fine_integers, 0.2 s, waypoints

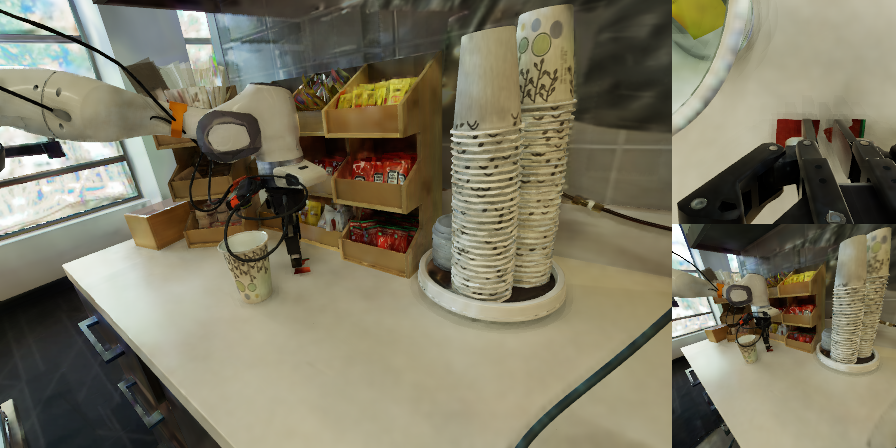R 584 -13 12, -3 0 -100, 65 76 -2, 19. Camera 202 -516 338, 66 64 -38, 66 -74 -12
58396,-1337,1213,-10833,-29194,155,1917

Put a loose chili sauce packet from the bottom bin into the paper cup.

59201,-1676,203,-10839,-29414,84,1893
